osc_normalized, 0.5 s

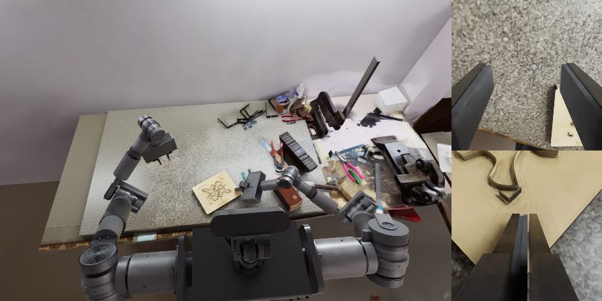R 417 -22 37, 24 68 -70, 94 -34 -1, 0. L 522 321 209, 0 -1 -100, 46 -89 1, 37. Camera -95 45 1246, 53 -2 -85, -7 -100 -2

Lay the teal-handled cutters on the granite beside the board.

[0.040, -0.201, 0.173, -0.105, 0.115, -0.303, -0.43, -0.006, -0.008, -0.009, 0.004, -0.001, 0.000, 0.12]
